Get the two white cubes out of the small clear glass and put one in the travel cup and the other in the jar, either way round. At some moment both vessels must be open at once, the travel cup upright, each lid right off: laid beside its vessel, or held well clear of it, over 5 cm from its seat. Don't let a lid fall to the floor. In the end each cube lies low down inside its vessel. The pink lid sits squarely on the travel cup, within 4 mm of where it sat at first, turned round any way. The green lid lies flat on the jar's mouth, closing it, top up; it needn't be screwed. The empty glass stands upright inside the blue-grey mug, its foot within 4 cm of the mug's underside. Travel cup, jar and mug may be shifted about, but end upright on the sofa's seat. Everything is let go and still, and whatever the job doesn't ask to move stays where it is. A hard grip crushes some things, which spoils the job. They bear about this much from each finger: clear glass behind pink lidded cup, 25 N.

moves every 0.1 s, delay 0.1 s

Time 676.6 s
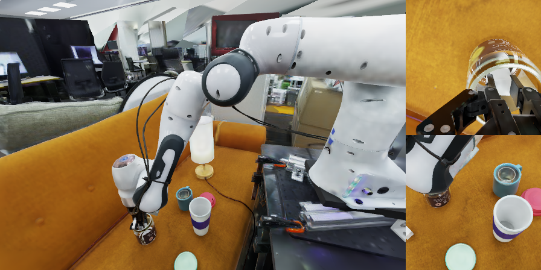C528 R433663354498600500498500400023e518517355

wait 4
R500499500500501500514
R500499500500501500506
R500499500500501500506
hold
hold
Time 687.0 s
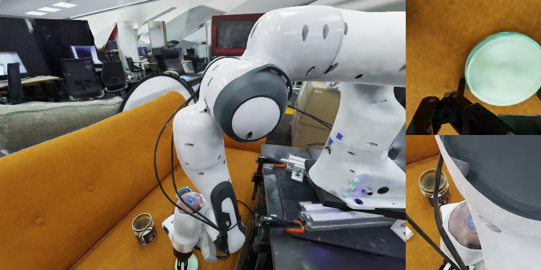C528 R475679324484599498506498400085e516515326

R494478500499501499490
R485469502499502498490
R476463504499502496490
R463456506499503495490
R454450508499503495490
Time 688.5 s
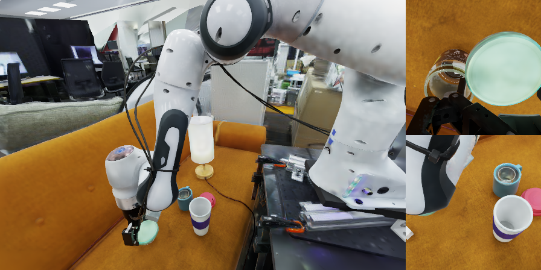C528 R440644337497600497493497400085e516492350

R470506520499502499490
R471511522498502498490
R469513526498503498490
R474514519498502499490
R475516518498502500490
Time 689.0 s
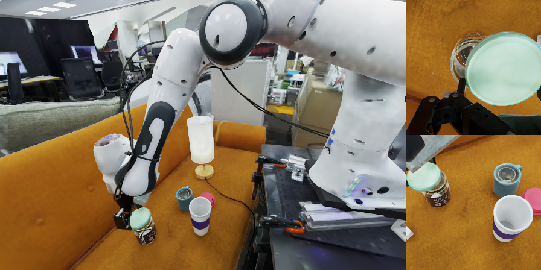C528 R431640348501600497490497401085e517495353

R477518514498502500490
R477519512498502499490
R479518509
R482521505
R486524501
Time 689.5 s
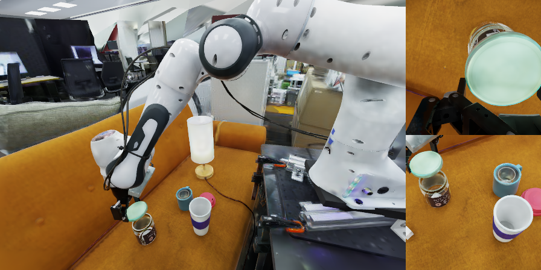C528 R426641355504600496487497401085e517503355

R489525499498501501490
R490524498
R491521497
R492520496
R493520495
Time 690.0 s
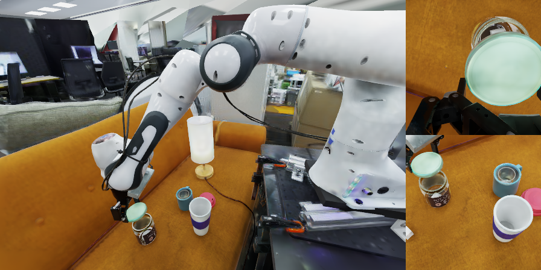C528 R424646357504600496486496401085e517509355

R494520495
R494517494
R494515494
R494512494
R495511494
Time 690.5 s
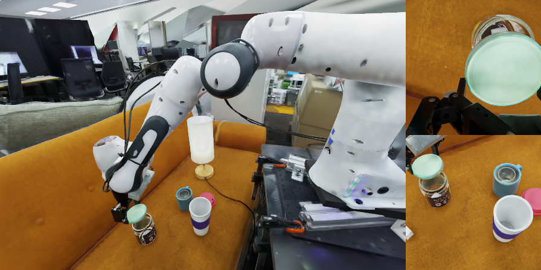C528 R424648357504600495485496401085e517513355

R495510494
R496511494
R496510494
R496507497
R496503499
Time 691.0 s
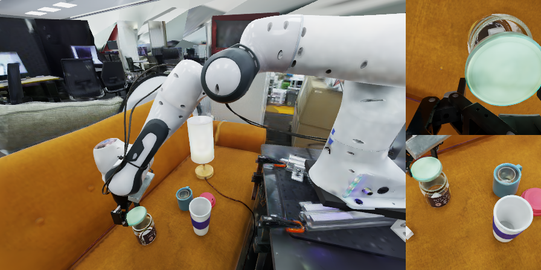C528 R423650355503600494486494401085e518515354

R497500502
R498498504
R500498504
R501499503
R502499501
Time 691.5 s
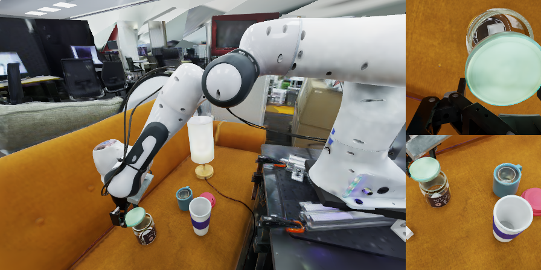C528 R422651356502600494486495401085e518517353

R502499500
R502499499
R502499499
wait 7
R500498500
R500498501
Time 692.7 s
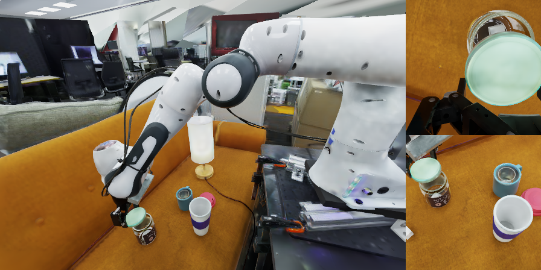C528 R422651355503600495486495401085e518517353

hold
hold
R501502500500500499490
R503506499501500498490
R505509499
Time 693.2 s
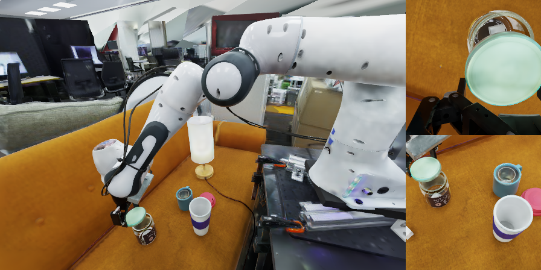C528 R422651356503600495486495401085e518516353

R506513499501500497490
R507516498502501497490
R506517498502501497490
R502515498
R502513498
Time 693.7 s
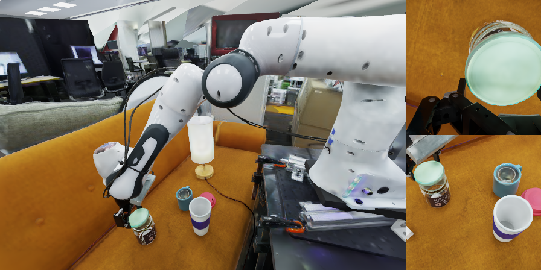C528 R425653355506600496487497401085e518517352

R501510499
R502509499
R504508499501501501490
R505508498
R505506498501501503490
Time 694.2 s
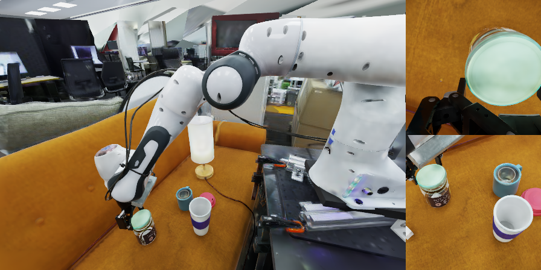C528 R428655355508600496487497401085e518517352

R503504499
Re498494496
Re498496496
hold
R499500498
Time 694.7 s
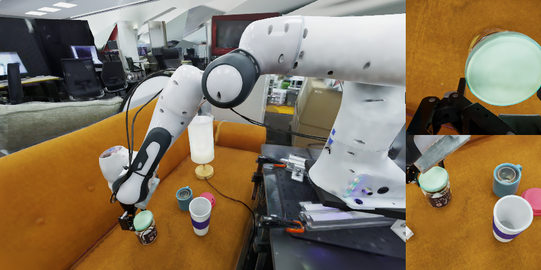C528 R429656355506600497485497401085e517516352

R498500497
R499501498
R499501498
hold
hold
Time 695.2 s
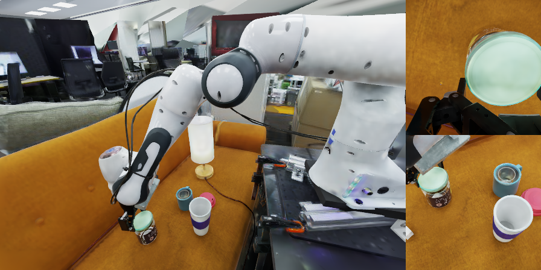C528 R429656355505600497486498401085e517515351

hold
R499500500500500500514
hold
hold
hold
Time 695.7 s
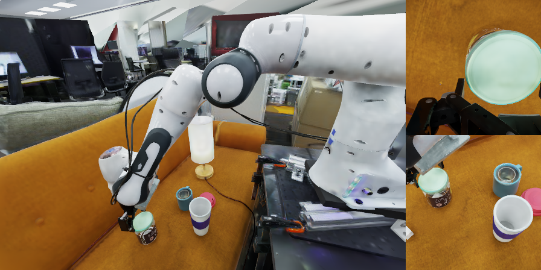C528 R429656355505600497486498401089e517515351

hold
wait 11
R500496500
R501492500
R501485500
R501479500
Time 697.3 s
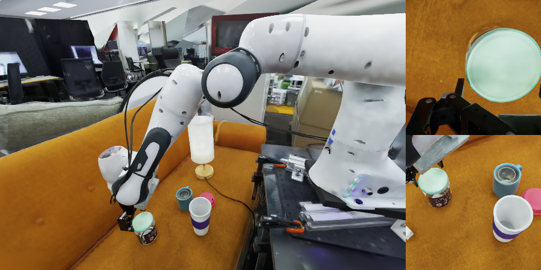C528 R428655355505600497486498401089e517515351

R504478498499495499500
R506479496499490499500
R508481490499483499500
R509482484498477500500
R509483474498470501460
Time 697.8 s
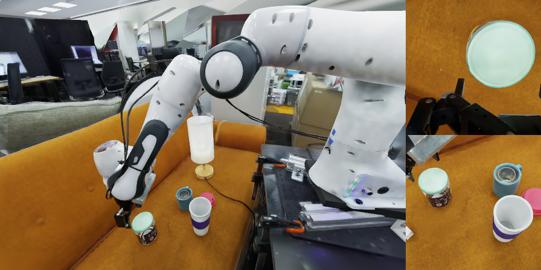C528 R426650354504600498493498400089e516510351

R508483465498465502460
R508486460497462503460
R508489458497461503471
R510496459497460504480
R511501460497459504490
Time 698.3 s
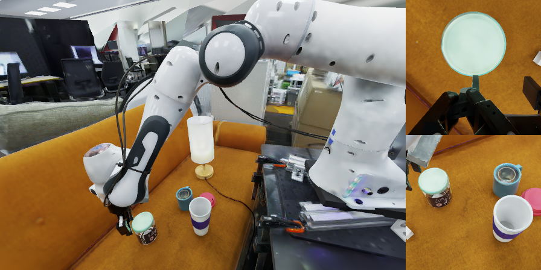C528 R427646343504600498533496406057e516505350

R513508462497459504500
R513512463497459504500
R513518464497459505500
R513523465496459506500
R511527467496461506500
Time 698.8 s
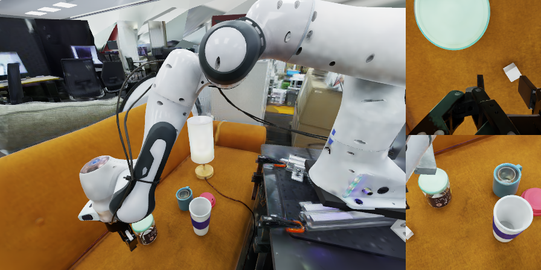C528 R432650328503600497578496438047e515505348

R509527470496463505500e501522498
R505524475496469505500e502522498
R500521480496474505500
R496515486497481505500
R493512490497486504500
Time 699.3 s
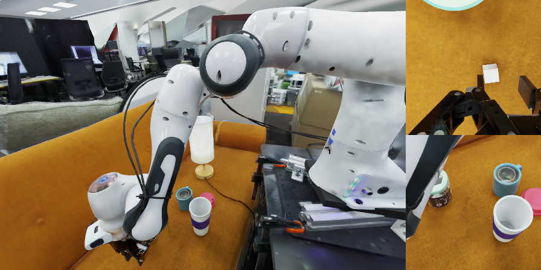C528 R438658320503600495597496474047e516511347

R491507493498491504500
R491504493498495504500
R491502494498497503500
R492502494498498503500
R493502494498498503500
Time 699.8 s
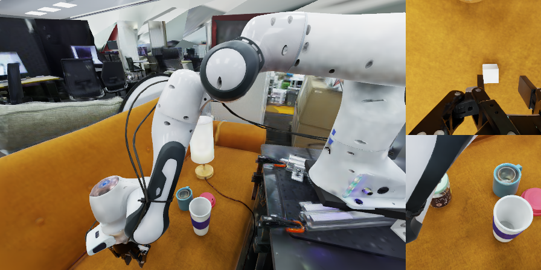C528 R438660320502600495598497483047e516513347

R494502494498499503500
R495502494498499502500
R496501497
R497501499
hold
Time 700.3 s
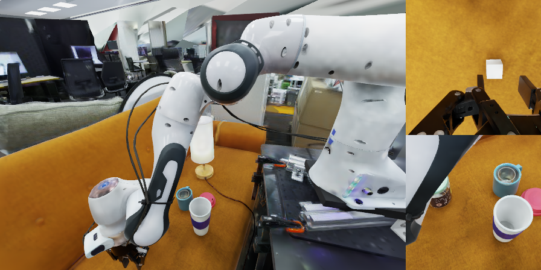C528 R436661318500600494599499484047e516515347

hold
hold
hold
hold
hold
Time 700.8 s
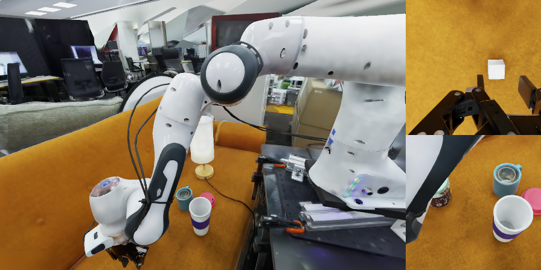C528 R435661318500600493599499484047e516516348

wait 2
R501503499
R501506499500499500500
R500515497500497500500
R499521495501496500500
R498521495501496500500
R498521495501497500500
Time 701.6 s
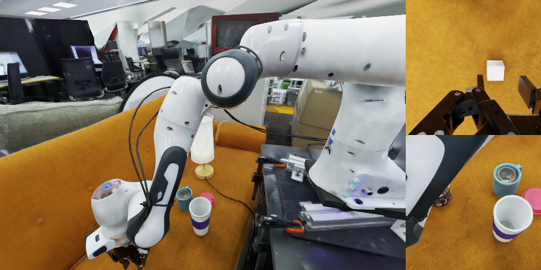C528 R436664317500600493599499487047e517518347

R497518496
R497514498e502515485
R497512500e502513486
R498511500
R497510501502499500500
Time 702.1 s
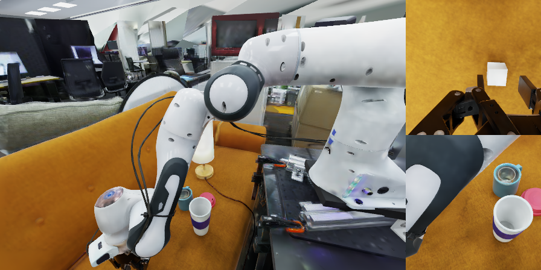C528 R436669316500600492599500489047e518524345

R498511502
R499512502
R499510503
R499507502
R499504502
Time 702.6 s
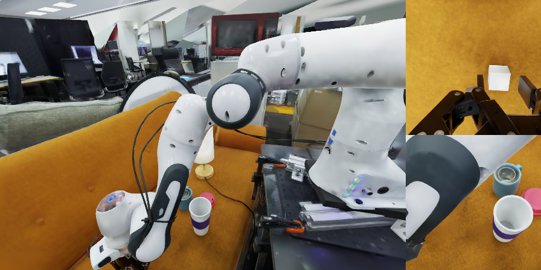C528 R436673316499600492600500490047e519527343

R499502502
R499501501
hold
hold
hold
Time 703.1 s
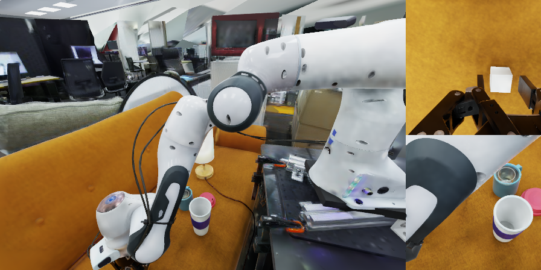C528 R436673316499600493600501490047e519528342

hold
R501501502
R501500502
hold
hold
